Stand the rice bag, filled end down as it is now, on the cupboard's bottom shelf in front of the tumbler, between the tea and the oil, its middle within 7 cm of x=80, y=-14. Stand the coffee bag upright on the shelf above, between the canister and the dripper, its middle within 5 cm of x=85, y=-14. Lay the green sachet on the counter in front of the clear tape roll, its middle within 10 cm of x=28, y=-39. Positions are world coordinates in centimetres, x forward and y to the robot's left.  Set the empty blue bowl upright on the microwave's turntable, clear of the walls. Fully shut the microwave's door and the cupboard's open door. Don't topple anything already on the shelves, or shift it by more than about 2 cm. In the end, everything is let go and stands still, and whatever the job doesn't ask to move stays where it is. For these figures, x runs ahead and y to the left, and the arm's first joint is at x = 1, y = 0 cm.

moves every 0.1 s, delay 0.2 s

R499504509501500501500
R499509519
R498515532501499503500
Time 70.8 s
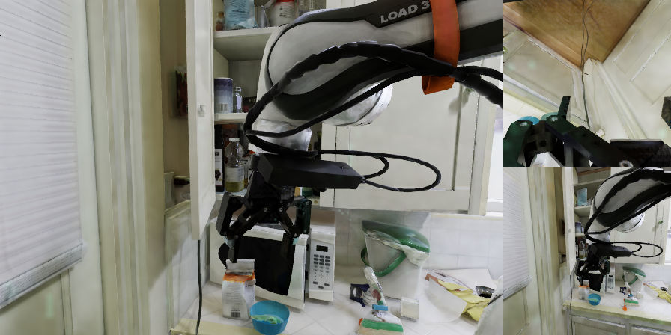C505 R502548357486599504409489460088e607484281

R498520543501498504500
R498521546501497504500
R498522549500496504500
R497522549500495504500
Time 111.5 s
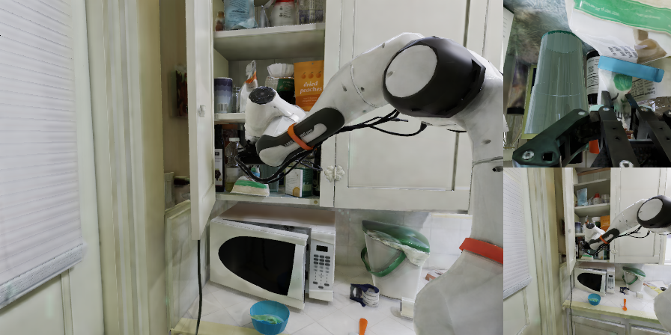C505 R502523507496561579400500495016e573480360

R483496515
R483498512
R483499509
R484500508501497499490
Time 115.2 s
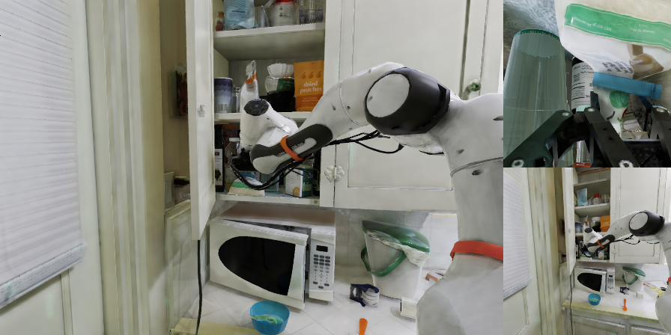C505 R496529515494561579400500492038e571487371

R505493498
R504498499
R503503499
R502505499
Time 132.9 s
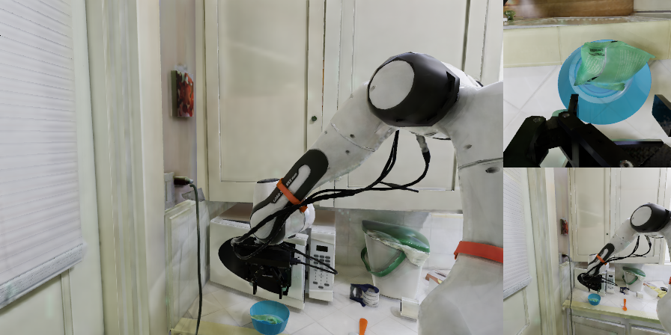C505 R512614443502600505404501527074e570482363

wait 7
R499507501500503501500
R500513502500506501500
R501524502500511501500
R501534504500515501500
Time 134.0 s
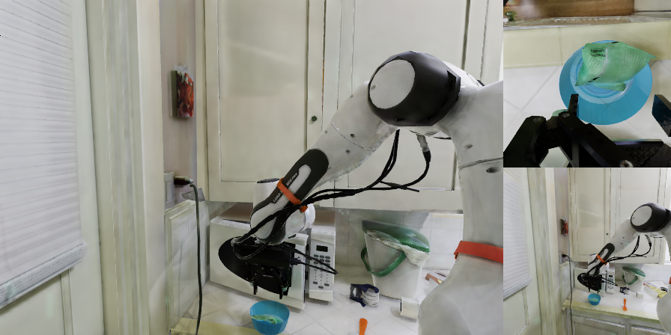C505 R512615443502600505404501529074e569482363

R500540506501514501500
R498540506501511501500
R496531506501507501500
R495526507501504502500
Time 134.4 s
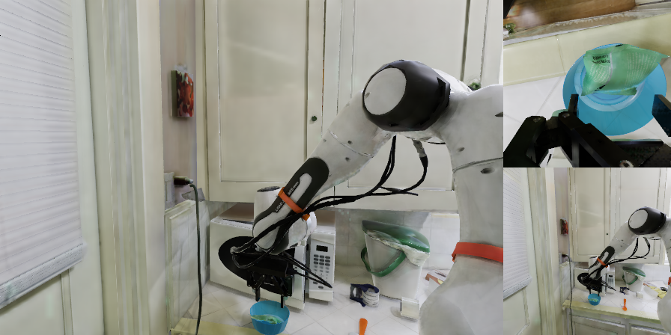C505 R514625443504600504410502543074e569485367

R495521509
R496519510
R496517510
R495516509
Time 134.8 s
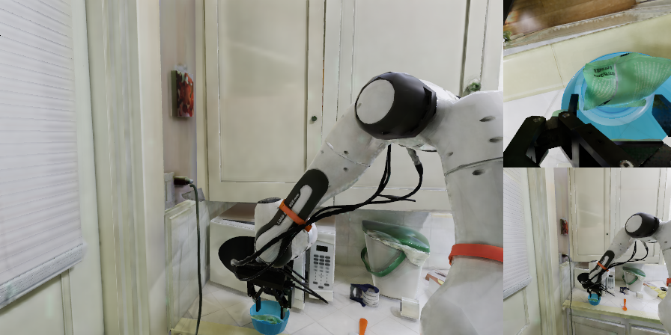C505 R514630442503600504411501545074e568488371

R495516509
R495516509
R496516508
R496515508
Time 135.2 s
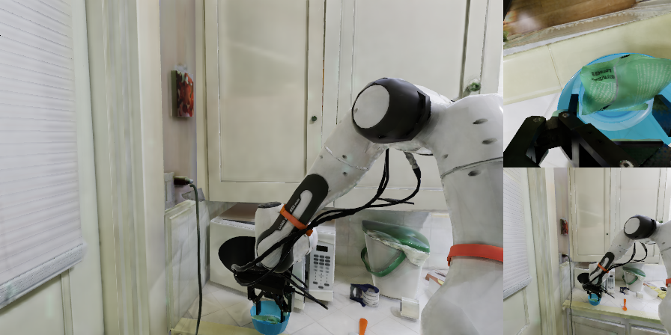C505 R514632443503600504411501545074e568489373

R496513507
R497511506
R497510506
R497509506
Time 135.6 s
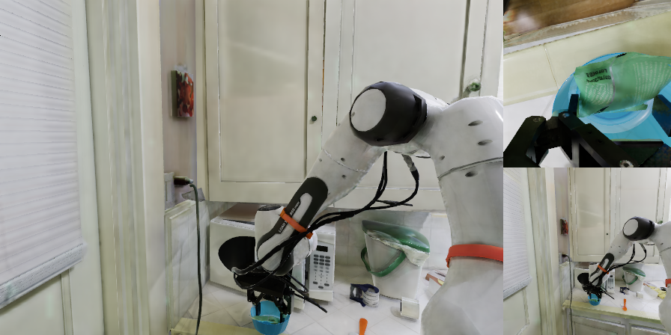C505 R514634443503600504411500545074e567490374

R497508505
R497506504
R498503503
R498501502
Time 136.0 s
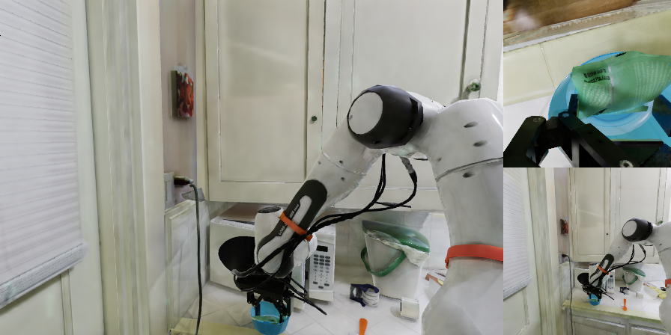C505 R513636444502600505411500545074e567491375

R499499501
R500497500
R500497500
R501497499
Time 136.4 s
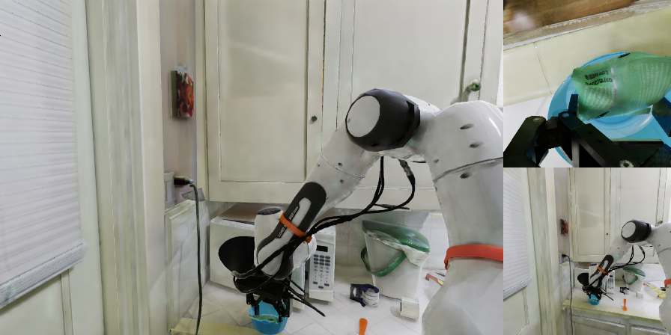C505 R513637445502600505411500545074e567492376

R501497499
R501498499
R501498499
R501498499
R501498499
R501498499500500499460
R501498499500500499460
R501498499500500499460
R502499498499500499460
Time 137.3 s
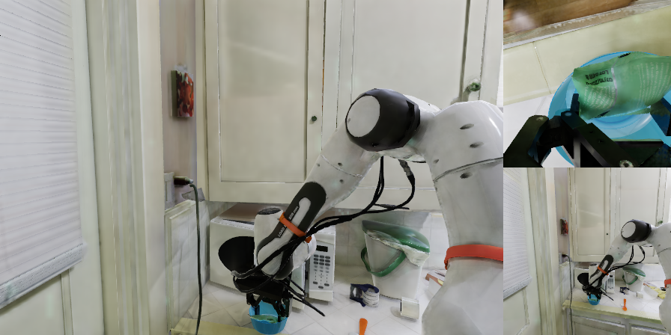C505 R512636445502600505411499545069e567492376

R502500498499500499460
R502500498499500499460
R502500499
R502499499
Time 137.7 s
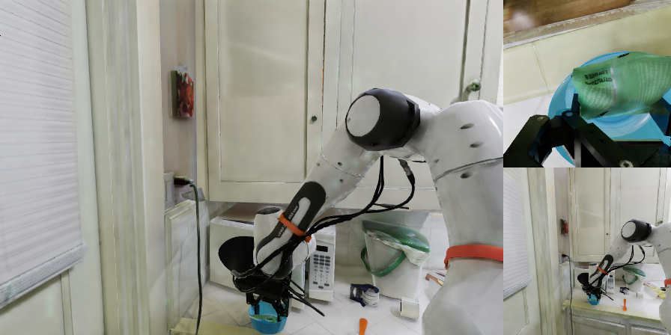C505 R512636445502600505411500545069e567492376

hold
hold
R500489500
R499479499
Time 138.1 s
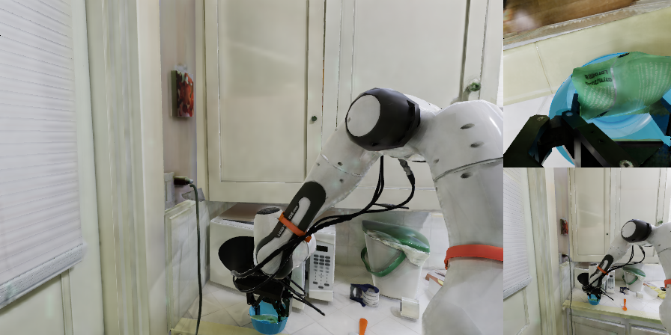C505 R513636445503600504411500545069e567492375

R498462498
R498449497
R503443495
R510444493500500501490
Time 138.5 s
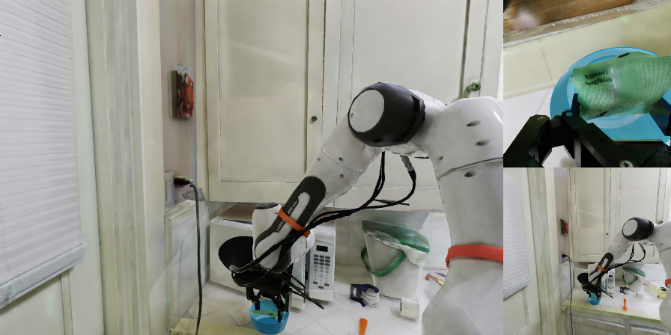C505 R512627446504600505411501546069e567487370

R524457490501502500490
R535470487502505499490
R545486485503506498490
R550495484503507497490
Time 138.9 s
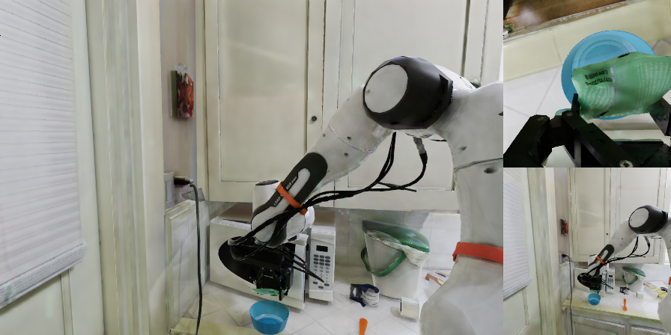C505 R516614446506600507413501549069e569481362

R550500486504508498490
R549501488505509498490
R549501490506510498490
R549501491507510497490
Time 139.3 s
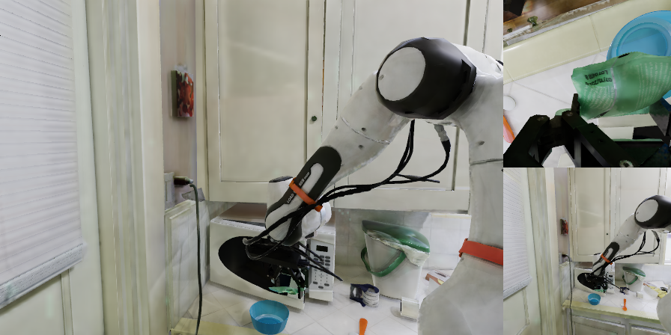C505 R533612442512599508418505556069e571477354

R534500494506507498490
R534500494507506498490
R536500495507507498490
R543501494507508498490
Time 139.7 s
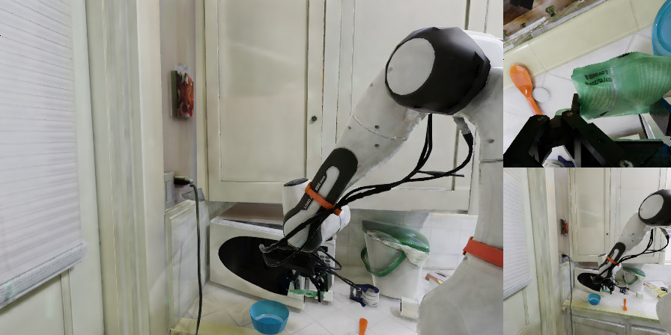C505 R545613440517598511423506564069e572475349

R548501493507508497490
R549501493507508497490
R548501492508508497490
R547501492508509498490
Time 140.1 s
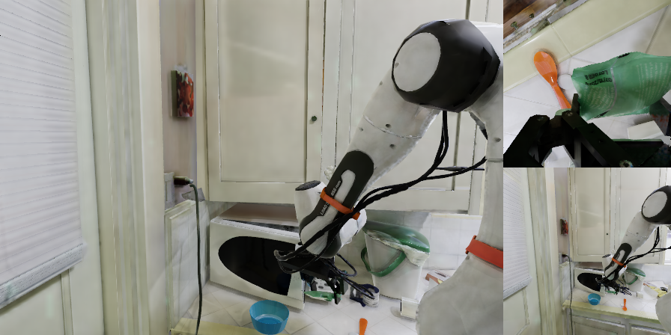C505 R558613438523596514429507570069e574473346

R547501492507509498490
R546501492507509498490
R531501494506505499490
R530501494506505499490
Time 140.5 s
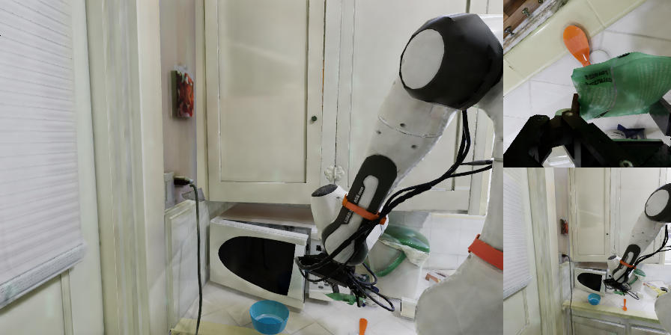C505 R573613436530594517437506577069e576472343

R532502493506506499490
R539502493506507499490
R529502494505505500490
R530504494505505500490
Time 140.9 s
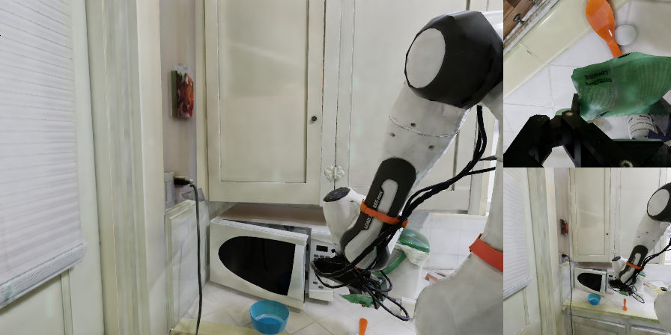C505 R585613435535592519443505582069e577472341

R532506495505506500490
R536507494506506499490
R537516496505506500490
R535525497504505501490
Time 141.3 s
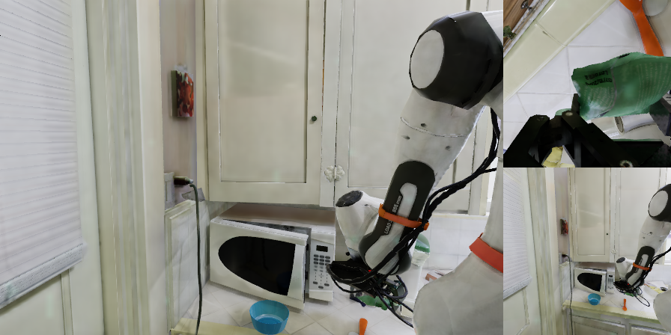C505 R596613433541589520449504586069e579472341

R525528499503503502490
R519538502502502504490
R514544507501500504490
R508540509500500505490
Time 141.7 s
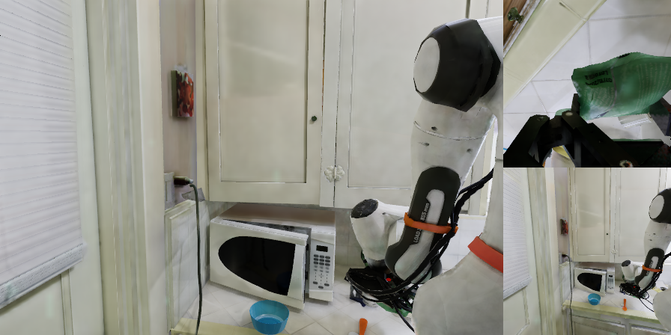C505 R609617431546586522454502589069e583473345

R506541511499499506490
R503539511499499506490
R503537511500499506490
R501534508500499506490
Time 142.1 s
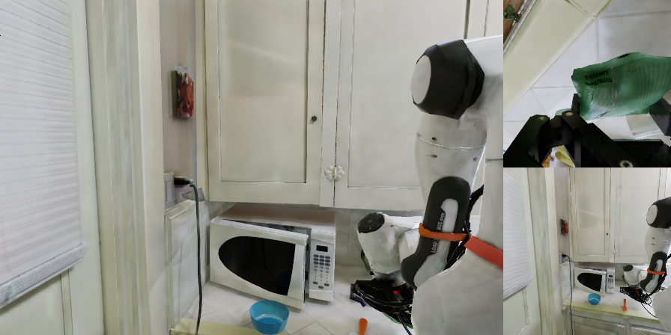C505 R613625433546586521455502589069e587476353

R499531507500498506490e510516529
R497528506499498506490e507515525
R496524505499498505490
R494522505499498505490
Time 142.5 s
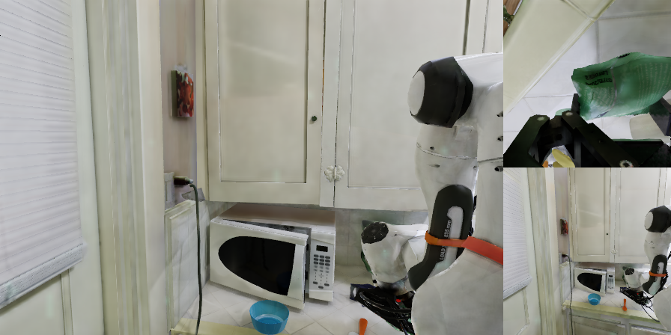C505 R616631434546586521455502589069e589479359

R492519504500498505490
R491520503500498505490
R491520502499498505490
R491520502499498505490
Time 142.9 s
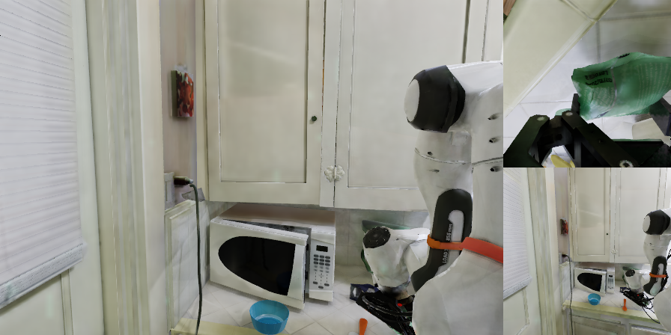C505 R616634434546586522455501589069e590481362

R491518502499498505519
R491516502499499505519
R491514502499499505519
R490512501499498505512
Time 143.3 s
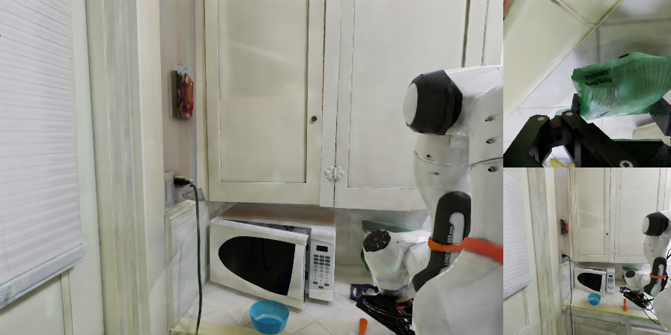C505 R616635435545586522455501589081e590482363

R490512501499498505500
R490512500499498505500
R493511500499499504500
R496508501
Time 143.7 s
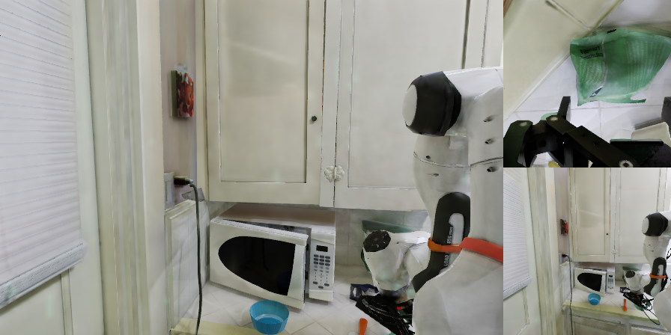C505 R615637435543588522454501589088e591483365

R498504501
hold
hold
R500498500
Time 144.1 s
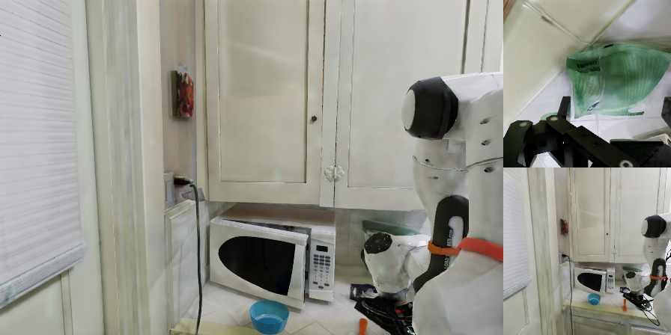C505 R614639435541589521454500589088e591484366

R500498499
R500498499
R500498499
R500498499
R500498499
R500498499
R500498499
R500498499
R500498499
R500498499
R500498499
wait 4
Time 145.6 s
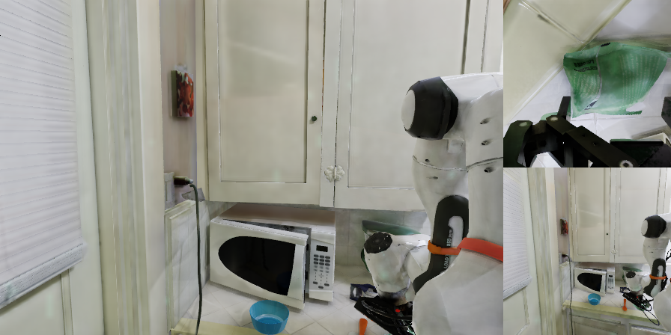C505 R614638435541589521454500589088e591484366

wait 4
R496491498
R492482496
R483472494500499499500
R476464492
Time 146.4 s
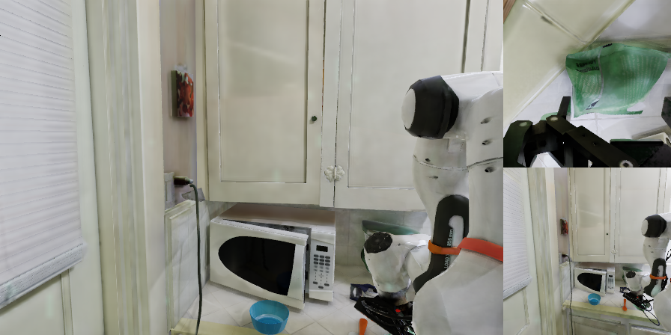C505 R613637435541588522454500589088e590482364

R466466492498496498500
R461471493497494497500
R461478494497493497500
R460484495496492497460
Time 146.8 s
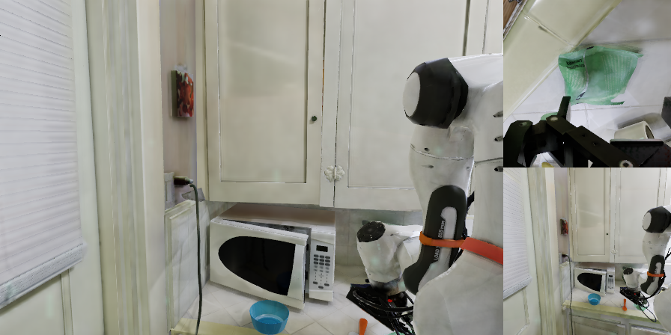C505 R602628434540588524451499587088e585478356

R460488497496491497460
R458490499496491497460
R471493499496493497463
R470494500496493497473
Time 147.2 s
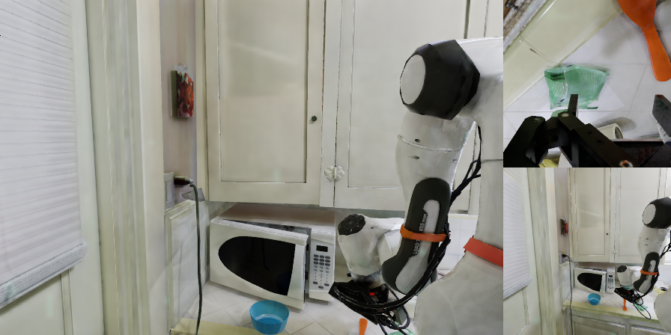C505 R589624434540588527443500582060e580475351

R467494501495492497483
R460494502495491496493
R469495502496493497500
R467494504496492497500
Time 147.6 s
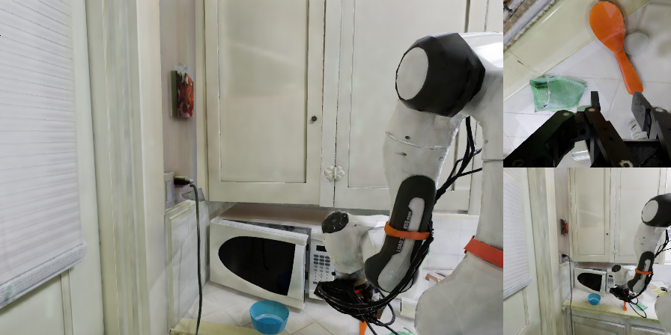C505 R580623434539588528438503578037e578475350

R465494507496491497500
R460494508496490496500
R469495508496493497500
R466496507496492497500
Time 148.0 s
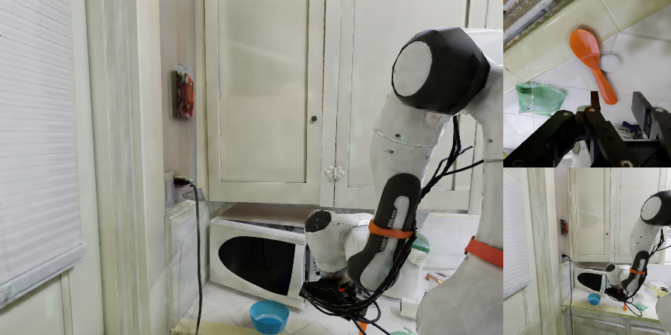C505 R567620435539587531430505572037e575474349

R463496508495491497500
R457496508495490496500
R466498507495493497500
R463500507495493497500
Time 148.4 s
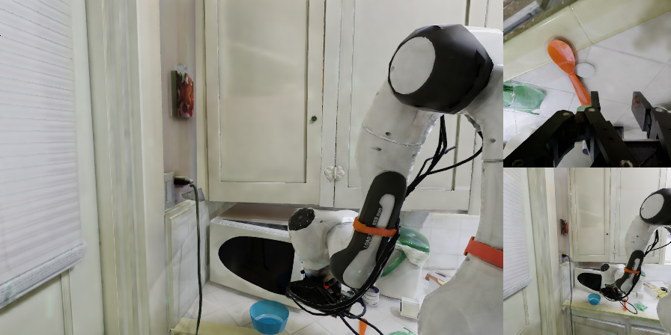C505 R558618436538586533425508566037e572474348

R461501508494492497500
R454501509494490497500
R463504508494493498500
R461504507494493498500
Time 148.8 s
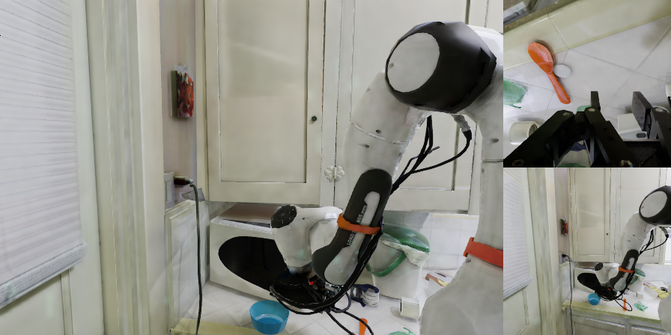C505 R546616437537585537419510558037e570475349

R459504507493493498500
R453503508493492497500
R463504507494494498500
R460505507494494498500
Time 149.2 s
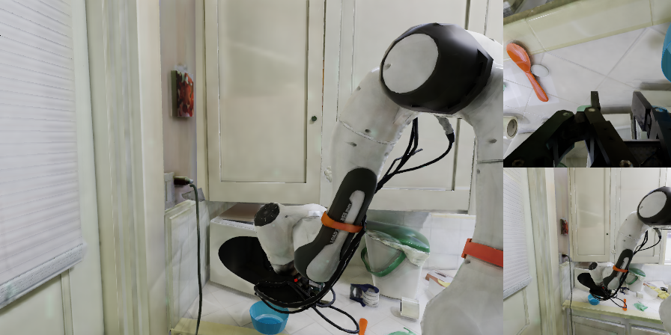C505 R535614438536585538415513552037e567476351

R458505507493493498500
R452504508493492497500
R461505506493494498500
R459506506493495498500
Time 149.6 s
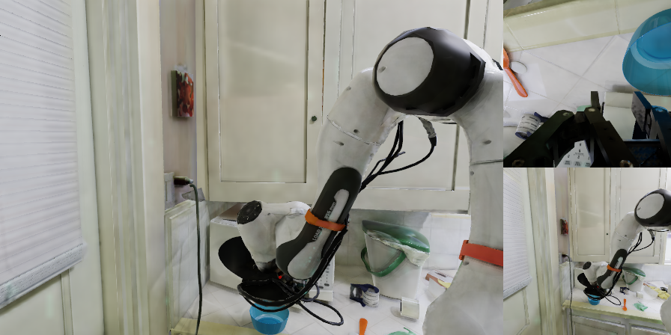C505 R524613439535585540412515545037e565477353

R457507507493495498500
R452507508493494498500
R461508506493495498500
R463510506493496498500e484517522
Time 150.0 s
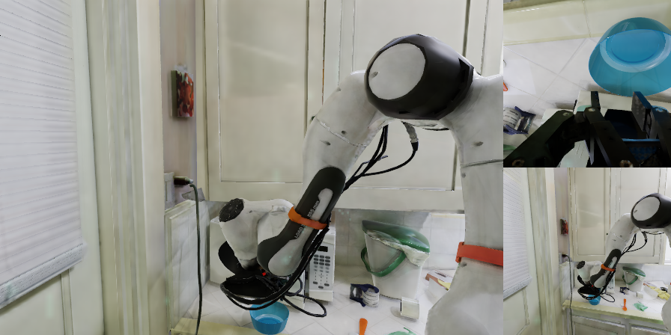C505 R514612441534584542410516540037e562479356

R467511506493497498500
R469511507493497498500
R472511506494498499500
R476511506494498499500
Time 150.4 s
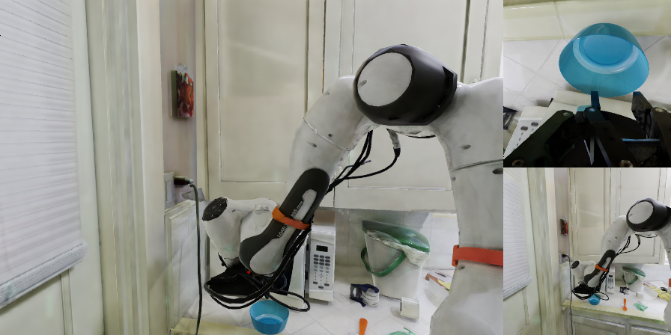C505 R504612442533585542408518536037e559482360

R483511505494499499500
R486512505494499498500
R487512505494499498500
R487513505494499498500
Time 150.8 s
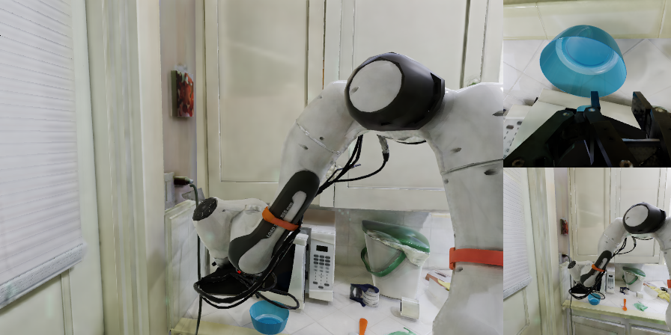C505 R500612443532585542408518534037e557484362

R487513505494500499500
R487513505495500499500
R489512505495500499500
R491511504495500498500
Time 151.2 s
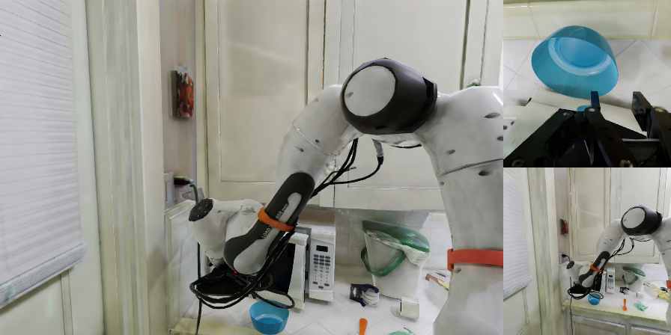C505 R497614444532585542408518534037e556486364

R494510503495500498500
R495509502495500498500
R496509502495499499500
R496508502495499499500
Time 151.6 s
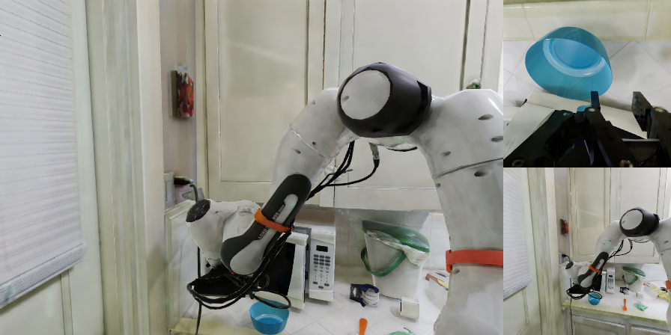C505 R496614444532585541408519534037e555487365

R496508501496500499500
R497506501497500499500
R498503500
hold
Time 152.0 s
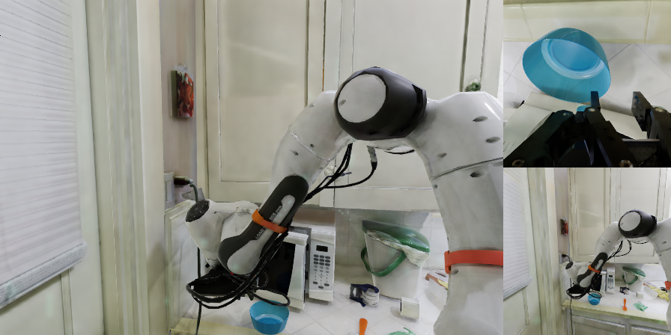C505 R495616445533586539408521532037e554488366

hold
R501498499
R501498499
R501498499
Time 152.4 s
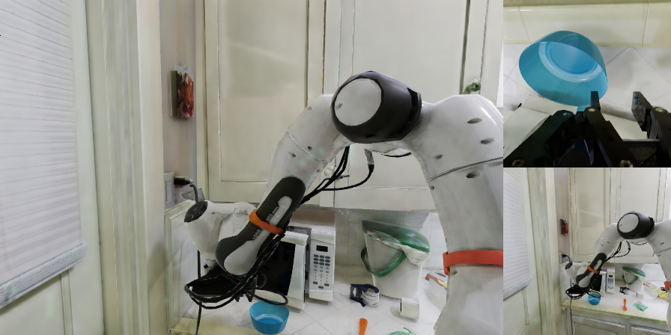C505 R495617445533586538408521532037e554489368

R501498499
R502498499
R502498499
R502498499
R502498499
R505506503
R509515507
R513526511
R514536515
R510540516
R506540515
R501535515501499503500
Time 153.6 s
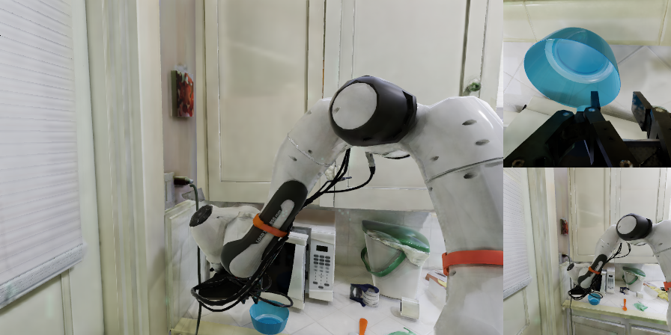C505 R502623448536586537409524533037e554492370

R498530515502500504500
R495521513502500504463
R493515511502500504463
R492511508502499503467
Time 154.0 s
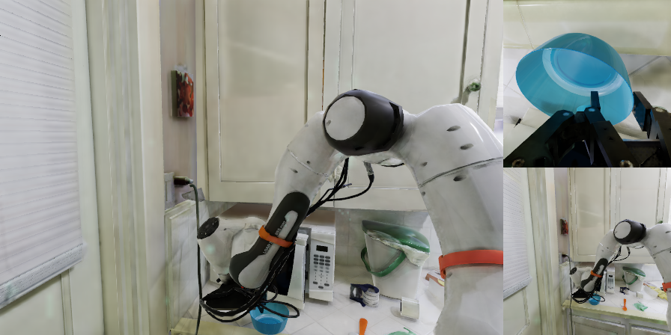C505 R504630450536586536409524533029e553494374

R492508507502499503477
R492508507502499503486
R492508506502499503500
R493508505502499503500
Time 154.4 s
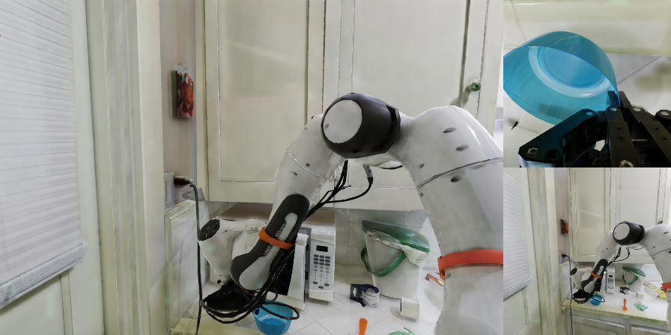C505 R503630451535586537408524532004e553495375

R495508503
R497508501
R498507500
R499507499
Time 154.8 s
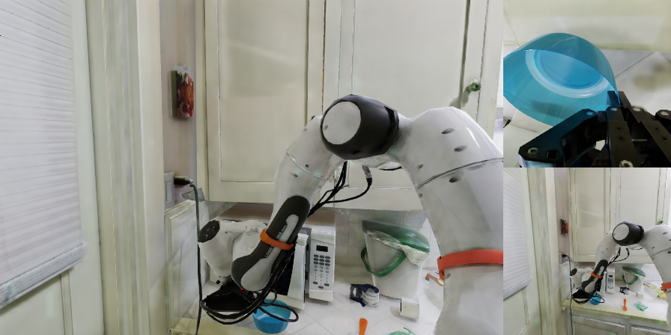C505 R502631452534586539408522532004e553496375

R499506499
R500497493
R501488488
R509483482
